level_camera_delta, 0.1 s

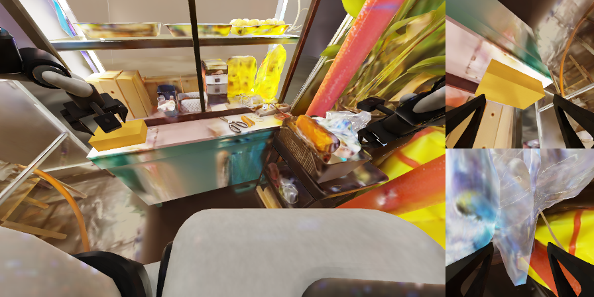R 514 280 322, 32 87 37, 89 -41 20, 71. L -386 249 349, -24 95 19, -64 -1 -77, 90. Base. Camera 411, 0 71 70, 100 0 0

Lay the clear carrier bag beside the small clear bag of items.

R501500500500500499495 L500500500500500500499 B500500500
